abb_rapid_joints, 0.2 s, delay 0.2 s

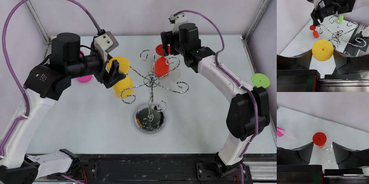R joints 23 101 86 -12 5 2, 486 -110 232, 85 28 -44, 31 -95 0, 70. L joints -28 69 89 -46 25 15, 258 95 374, 53 -75 -40, -83 -55 -5, 74. Camera -178 5 941, 51 3 -86, 1 -100 -3
T_ROB_R: MoveAbsJ [23.5,101.4,86.3,-11.6,4.6,1.9], vmax, fine, tool0;
T_ROB_R: g_MoveTo 70.3;
T_ROB_L: MoveAbsJ [-27.9,69.3,88.9,-46.0,24.9,14.6], vmax, fine, tool0;
T_ROB_L: g_MoveTo 74.1;

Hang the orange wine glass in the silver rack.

T_ROB_R: g_MoveTo 69.8;
T_ROB_L: MoveAbsJ [-30.6,66.6,80.1,-39.4,20.8,14.8], vmax, fine, tool0;
T_ROB_L: g_MoveTo 33.4;
